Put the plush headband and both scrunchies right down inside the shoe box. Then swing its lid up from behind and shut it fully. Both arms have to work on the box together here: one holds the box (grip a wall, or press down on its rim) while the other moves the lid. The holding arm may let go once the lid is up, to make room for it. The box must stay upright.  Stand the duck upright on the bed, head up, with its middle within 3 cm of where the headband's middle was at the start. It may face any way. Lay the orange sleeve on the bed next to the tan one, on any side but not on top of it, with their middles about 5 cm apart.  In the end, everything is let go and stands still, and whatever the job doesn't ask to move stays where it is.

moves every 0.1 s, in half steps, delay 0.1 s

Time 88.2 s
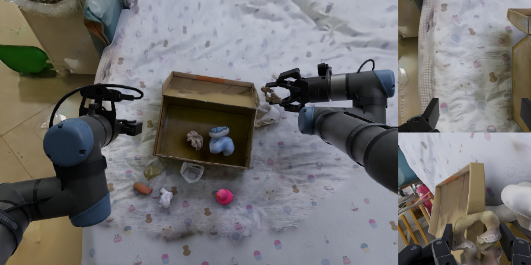C562 R555696388413544522530583453054 L451682353502579562599507488088

L573566470507502496500
L566558466507502496500
L555548464507502496500
L548538466506502499500
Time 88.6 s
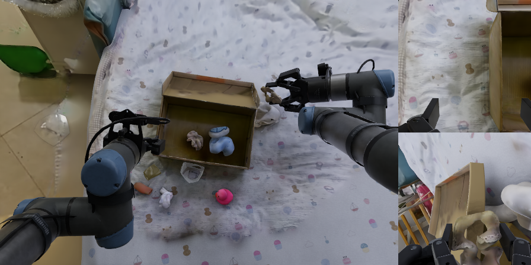C562 R555696388413544522530583453054 L464693347504575565599505488088

L536528471506502499500
L527520477
L515512486
L506506492
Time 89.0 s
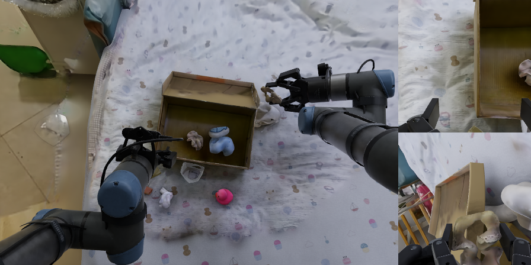C562 R555696388413544522530583453054 L470697343505574567599505487088

hold
hold
hold
hold
R501472494510496489460
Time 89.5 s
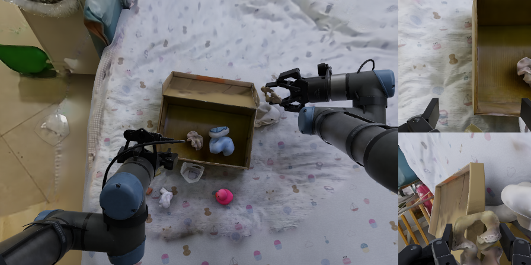C562 R555696388413544522530583453054 L470697342505574567599505487088

R502442489518494479460
R487424470524492472460
R471430457524494470490
R458434444524494470490
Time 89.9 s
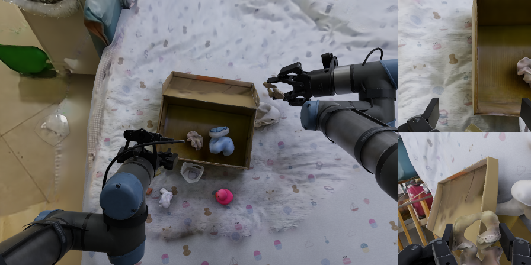C562 R554685383420554525545582465053 L470697342505574567599505487088

R453434441524494470490
R450436438524492472490
R450436438526492469490
R453436439526492469490
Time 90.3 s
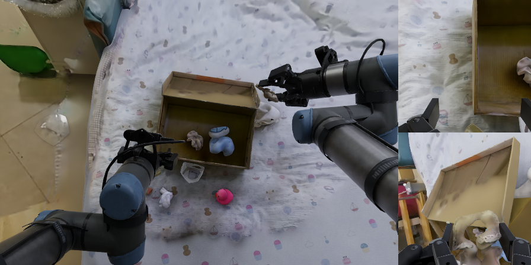C562 R545673373430564531561577480053 L470697342505574567599505487088

R453436439524494470490
R453438439524492472490
R452438437524492470490
R452436437524492470490
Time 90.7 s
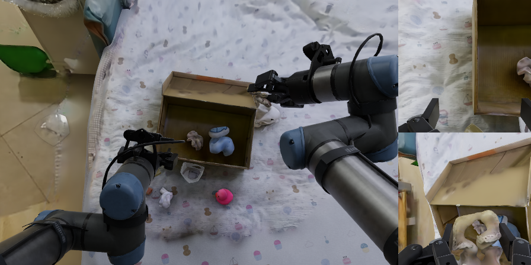C562 R537660362442571540576565495053 L470697342505574567599505487088

R452436437524494470490
R468462460514496482490
R486486483506498492490
R500506500
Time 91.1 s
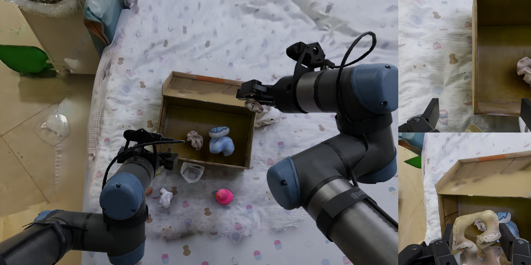C562 R531652354450573546583555503053 L470697342505574567599505487088

hold
R500504498
R500504498
R500504498
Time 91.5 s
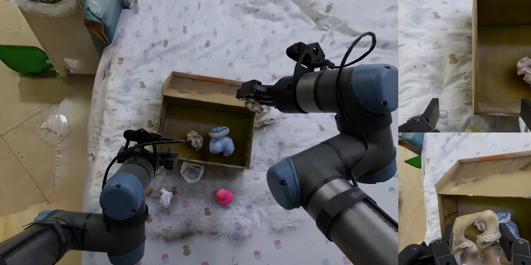C562 R531652354450573546583555503053 L470697342505574567599505487088

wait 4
R492512508501500498490
R471542527507498488490
R444584548515494476490
R418618561523492466490
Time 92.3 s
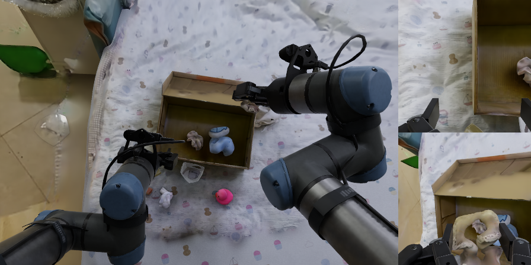C562 R526659358454575548587549507053 L470697342505574567599505487088

R399638561528490461490
R390642549532490460490
R394636531534490459490
R408618511531492466490
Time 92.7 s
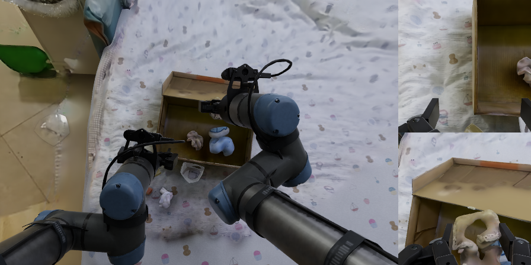C562 R507685368470574561595523519053 L470697342505574567599505487088

R428590500525494474490
R454556496517496484490
R481524498508498492490
R496506499
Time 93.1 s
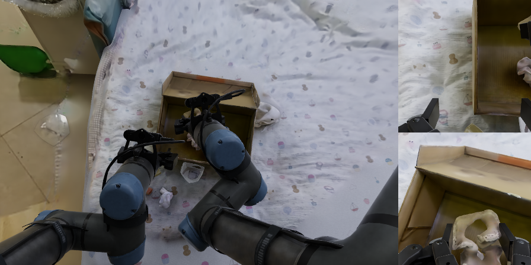C562 R497697368477569569597508524053 L470697342505574567599505487088

hold
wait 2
R499508506
R499518513
R496526519
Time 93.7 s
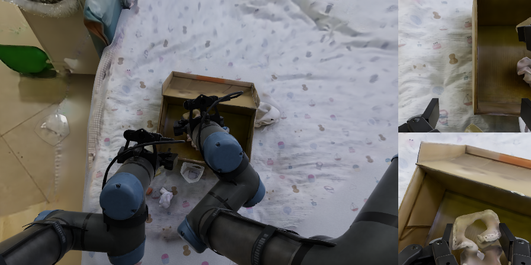C562 R497699368477569569597507524053 L470697342505574567599505487088

R497526521
R497526521
R498524519
R496524517500502500490
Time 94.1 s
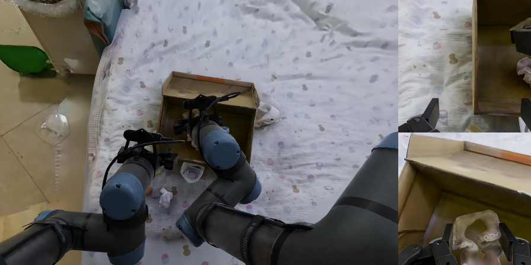C562 R496703372477569569597507524053 L470697342505574567599505487088

R496526519
R496526519
R498526519
R497520515
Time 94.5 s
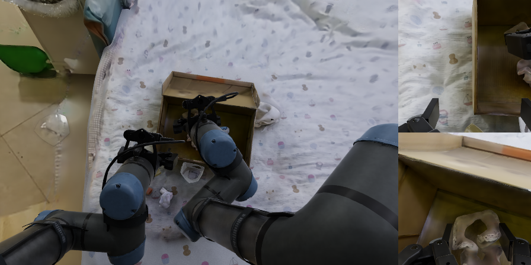C562 R496708375478569569597507523053 L470697342505574567599505487088

R499516513
R498508509500500500526
R499502504500500500526
R500500502500500500526
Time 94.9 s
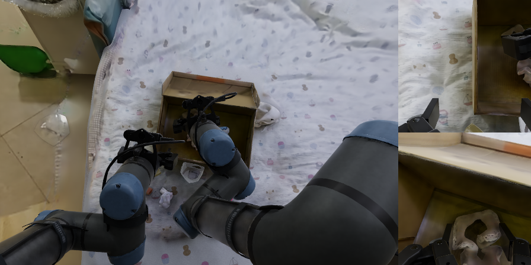C562 R495710376478569569597507524060 L470697342505574567599505487088

R500500502500500500519
R500500502500500500506
hold
hold
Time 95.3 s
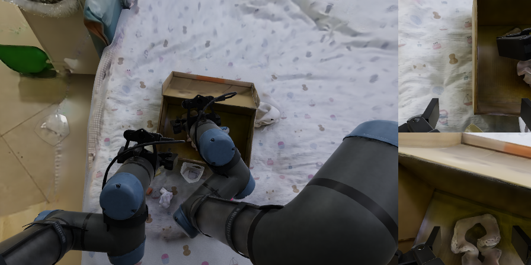C562 R496710377478569569597507524079 L470697342505574567599505487088

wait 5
R503480487
R506460474
R511426452
R513408441
R533402447493502512492
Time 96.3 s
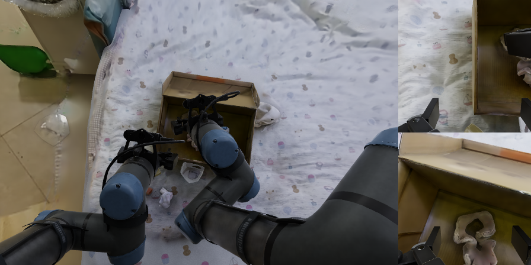C562 R497700370478569569597507523079 L470697342505574567599505487088

R552408461484504520492
R573418477476508530493
R580420481474508531500
R585424484473508535491
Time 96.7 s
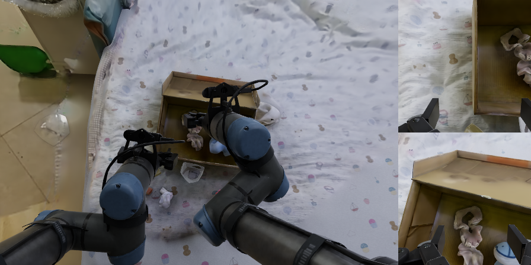C562 R509684364469574560595525518071 L470697342505574567599505487088

R585424484473506533491
R581422487475508535492
R581420487475508533500
R583422487475508535491
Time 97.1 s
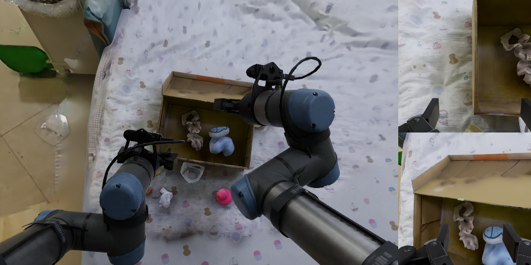C562 R524671361456575549588547507062 L470697342505574567599505487088

R583422487473508533491
R583422487473508533491
R581420487475508533500
R553448491485504522500
